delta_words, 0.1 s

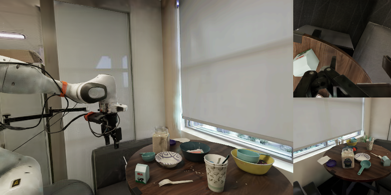R -179 268 687, 3 100 3, -72 0 70, 77. Camera 416, 0 5 100, 100 4 0

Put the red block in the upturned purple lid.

R right 50 away 12 tipnear 2 ccw 4 tipright 1
